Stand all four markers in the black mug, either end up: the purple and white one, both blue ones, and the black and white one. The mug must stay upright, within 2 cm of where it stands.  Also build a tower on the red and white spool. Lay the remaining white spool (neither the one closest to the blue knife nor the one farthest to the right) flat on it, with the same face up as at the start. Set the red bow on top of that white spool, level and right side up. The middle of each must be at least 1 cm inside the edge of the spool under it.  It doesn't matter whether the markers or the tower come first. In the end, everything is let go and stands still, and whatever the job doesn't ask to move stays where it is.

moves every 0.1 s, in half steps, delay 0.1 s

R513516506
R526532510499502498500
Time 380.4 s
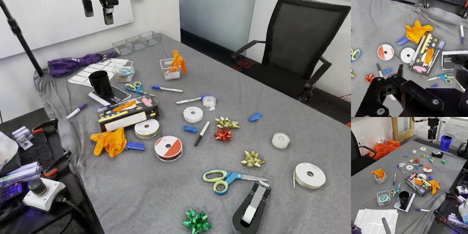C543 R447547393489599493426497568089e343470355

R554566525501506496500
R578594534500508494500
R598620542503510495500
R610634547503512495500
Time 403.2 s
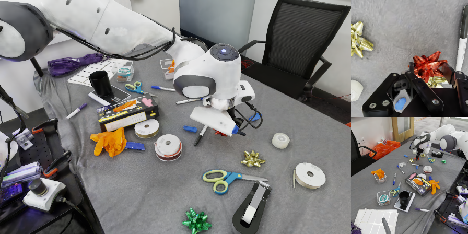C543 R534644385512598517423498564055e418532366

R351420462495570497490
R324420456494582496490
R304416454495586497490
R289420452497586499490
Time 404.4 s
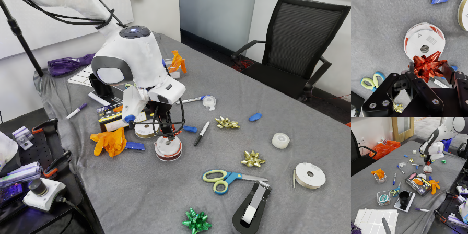C543 R488631372516599501488500599055e391491373

R506472506501506489490
R506472506501506489490
R501474508499504492490
R496480508
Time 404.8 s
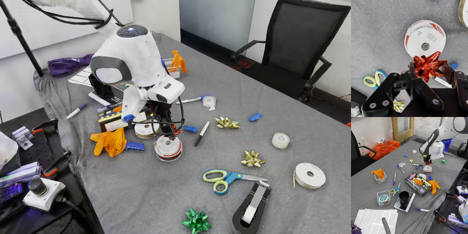C543 R489630372519598501491501600055e391490373

R496488506
R497496499
R500500494
R502504493
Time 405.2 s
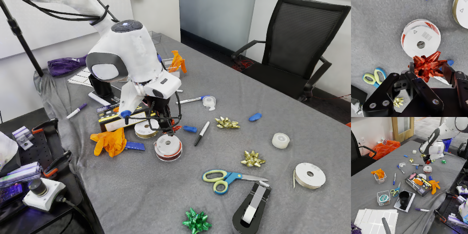C543 R488628373521598502492500600055e389489373

R503504495
R504504499
R504504499
R504504501
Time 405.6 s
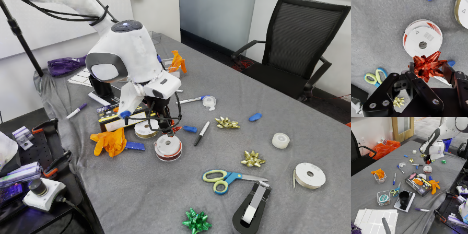C543 R488628372521598501491501600055e389489373

R504504501
R504504499
R504504499
R495522497
R488542495
R482562495
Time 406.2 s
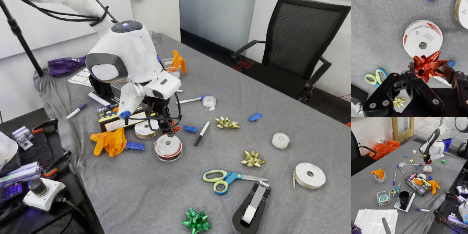C543 R488628372520598500491501600055e389489373

R478576497
R482566497
R491550497
R499530498
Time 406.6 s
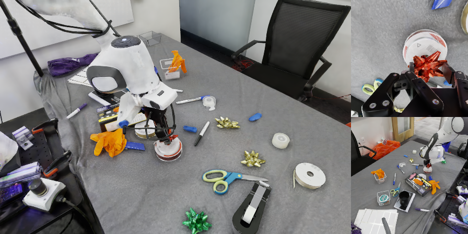C543 R484638372520598499492503600055e393492374

R502518499506498498490
R504510501506498498490
R506506500506496498490
R506504500
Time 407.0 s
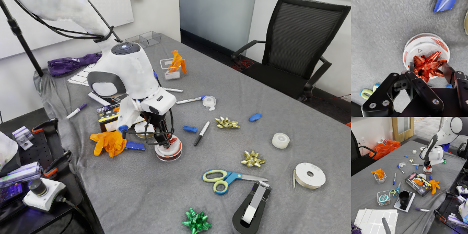C543 R484641371520598499492502600055e395494374

R507504502
R505502503504498499528
R505502503504498499528
R507502502502498499528
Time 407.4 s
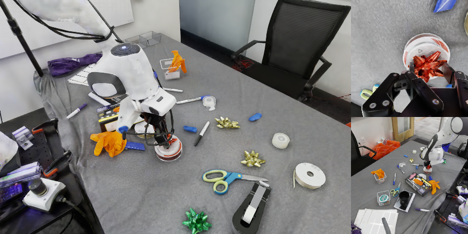C543 R484641371520598500492501600058e395494373

R506502500502496499521
R504502501500498500513
hold
hold
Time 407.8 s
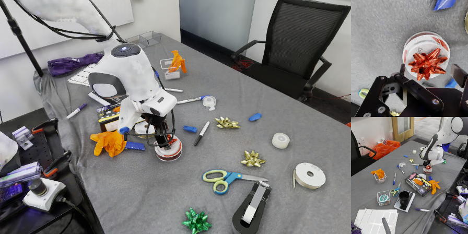C543 R484641371520598501491501600082e396494373

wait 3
R498484501
R498466501
R498440501
R494416502
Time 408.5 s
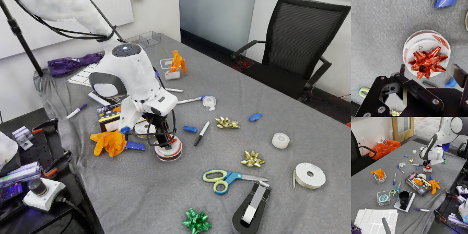C543 R486640371521598501491501600082e395494373

R519416527499478511460
R544426551499456521460
R575452570494436527460
R600476575489424531460
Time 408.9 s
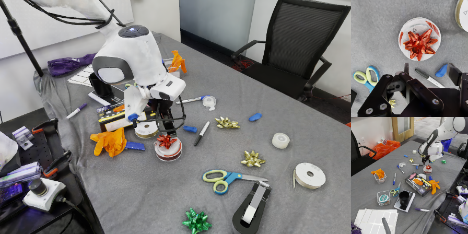C543 R491630377517598503478500597066e393492374

R617500576485416530469
R627520575480414530478
R633532568475416527487
R631534561474422523500
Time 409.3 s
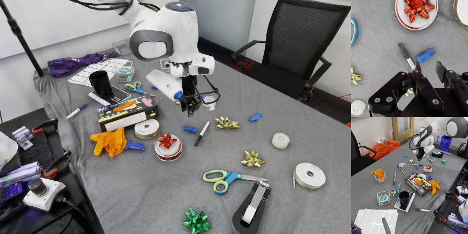C543 R505626391502600502439500579033e400502377

R605526540478442517500
R607524531482452508500
R600522524481456506500
R570534507483468506500
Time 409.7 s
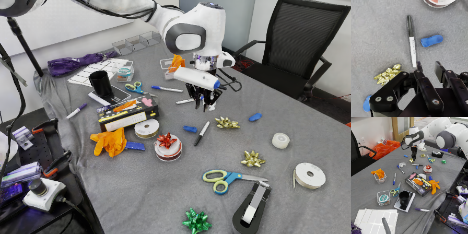C543 R517631401494600494417499555031e412522381

R548548493487482504500
R531538484490492501500
R520520477492496501500
R512500477492500502500
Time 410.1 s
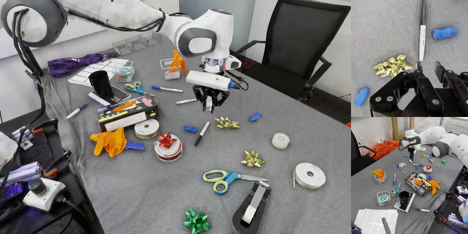C543 R524638404494599490411499546031e416538382

R508490479492500502500
R504488480492500502500
R501490479492500502500
R501496483494502502500
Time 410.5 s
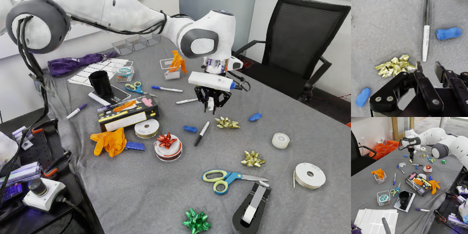C543 R525637403494599488411500545031e417541382

R498498488
R498502494
hold
hold
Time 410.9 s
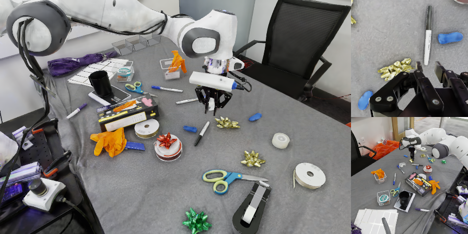C543 R525637401493599487411500545031e417541381

hold
hold
hold
hold
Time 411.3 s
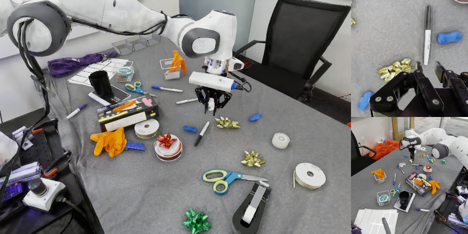C543 R525637401493599487411500546031e417542381

R493522498
R488546495
R483574493
R482594491
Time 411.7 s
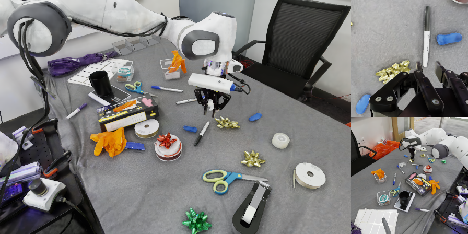C543 R524640401492599486411499546031e417542381

R487582492
R492560494
R499534496
R501518497
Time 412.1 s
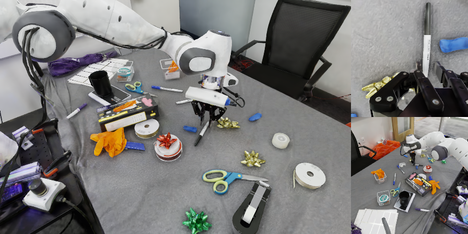C543 R521652399491599486411498546031e417545381

R504510499
R504506501
R504506501
R504504501
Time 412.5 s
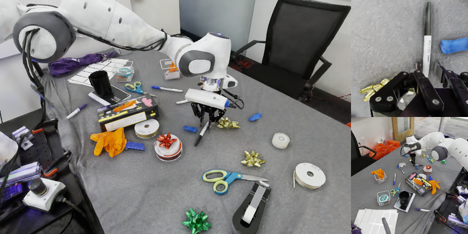C543 R520653399491599486411499546031e417546381

R504504501
R504504501
R502502499501502496470
R499500498501502497470
R496496499500500500472
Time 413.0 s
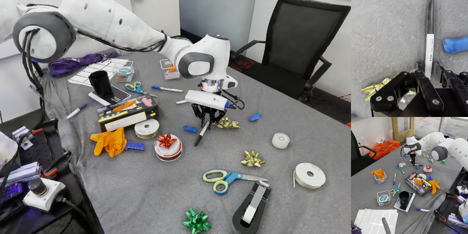C543 R522654399493599486411500546024e417545381

R494496500500500500482
R496496499500500500490
R496496499500500500490
R498496501500500500490
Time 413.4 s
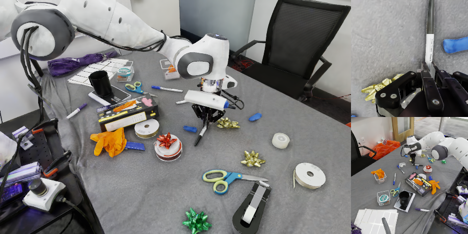C543 R521654399494599487411501546011e417544381

hold
hold
hold
hold
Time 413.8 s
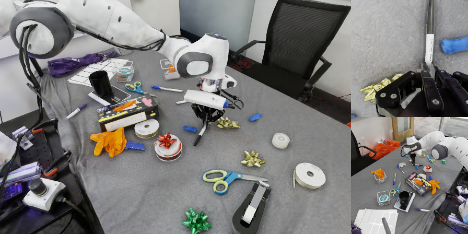C543 R521653399494599487411500546011e417543381

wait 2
R502480499
R502458499
R483418507504494499490
R463388516506488498490
R422384533514472498490
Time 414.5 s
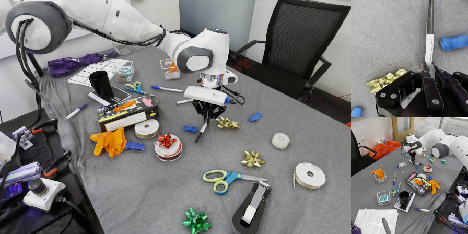C543 R522647400495599487411502546011e416538381

R417412531515472500490
R381422542520460498490
R355430551527450498490
R334426564534442495490
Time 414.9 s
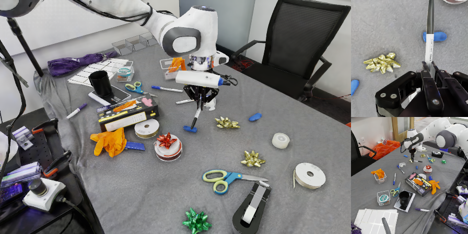C543 R514633407500600494406502534011e409517381

R318418567537438498490
R310416563540436500490
R316416561540436502490
R324416561542436501490
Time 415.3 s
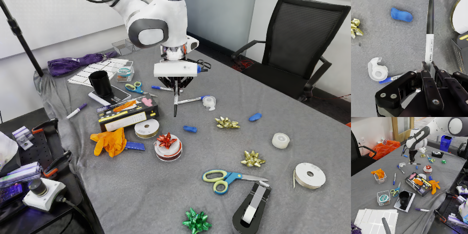C543 R490623420500599513400499505011e396497376

R333418562540436502490
R340420564540436502490
R346422569540436506490
R344422571541436510490
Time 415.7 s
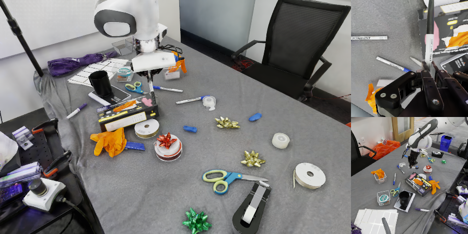C543 R464613431490595531404498474011e383484370

R347418574540434514490
R351416578542434518490
R352418581540434521490
R353420585541434523490
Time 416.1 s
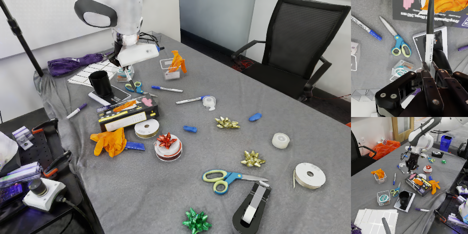C543 R438604441470587540417497444011e374479369

R354424587538434528490
R354426589539436529490
R359430592536436533490
R366432598534438535490
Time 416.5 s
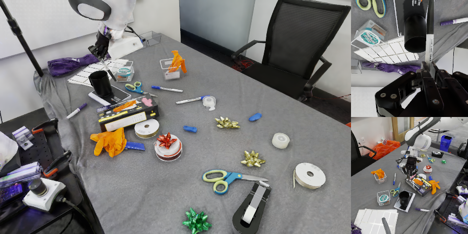C543 R412597451445575537440495420011e371478371

R388446595531444532490
R407462589529452533490
R450486567525466526490
R484504547521478519490
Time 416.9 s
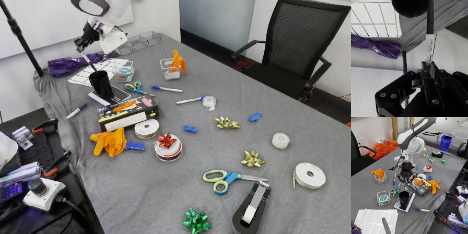C543 R391593461427564525463495407011e374480375

R510502532517488513490
R523494524515492508490
R528484522514492504490
R528480521513494502490
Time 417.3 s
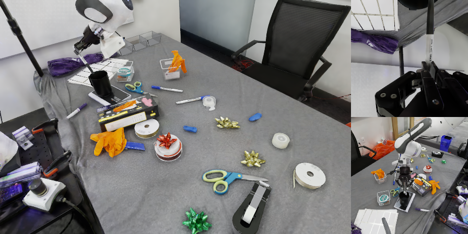C543 R387596464422558524468495405011e379483377

R527478519511494503490
R526478517511494503490
R524480515509494503490
R518486511507496502490
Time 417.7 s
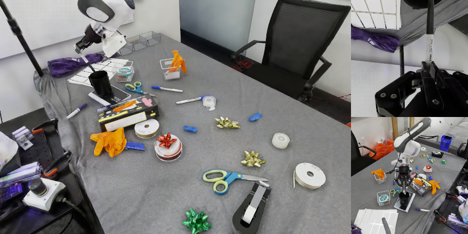C543 R389595465422558524469498405011e380484377

R513492506
R505496503
hold
hold
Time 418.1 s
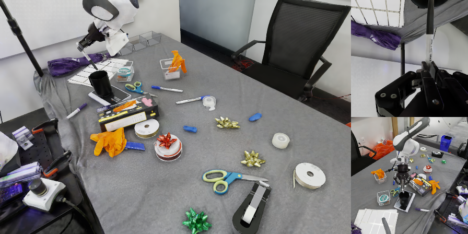C543 R391593467421556524471500404011e382485377

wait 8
R499518498
R502536499
R508558499
R513580502
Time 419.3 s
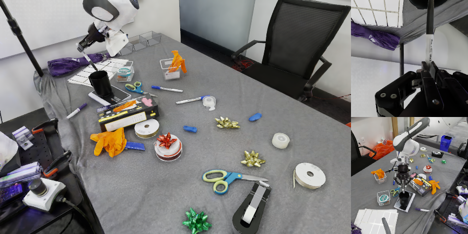C543 R391594466421556523471500404011e383485377

R520594504
R523602505
R521596508
R523586512
